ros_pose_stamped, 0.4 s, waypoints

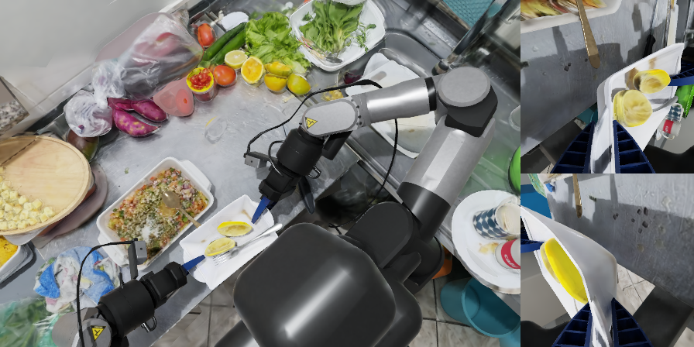R 221 -90 115, -13 80 -58, -6 -59 -80, 15. L 241 82 114, -8 -79 -61, -5 -60 80, 17. Camera 123 -4 959, 20 -19 -96, -69 -73 0
right_pose: {position: {x: 0.2207, y: -0.0899, z: 0.1154}, orientation: {x: -0.890, y: -0.003, z: 0.070, w: 0.451}}
right_gripper: {position: 0.0149}
left_pose: {position: {x: 0.2413, y: 0.0819, z: 0.1143}, orientation: {x: 0.895, y: -0.041, z: -0.023, w: 0.444}}
left_gripper: {position: 0.0173}

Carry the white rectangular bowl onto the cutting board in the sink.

right_pose: {position: {x: 0.2290, y: -0.2067, z: 0.1144}, orientation: {x: -0.889, y: 0.030, z: 0.056, w: 0.453}}
right_gripper: {position: 0.0000}
left_pose: {position: {x: 0.2586, y: -0.0382, z: 0.1130}, orientation: {x: 0.893, y: -0.074, z: -0.038, w: 0.443}}
left_gripper: {position: 0.0000}
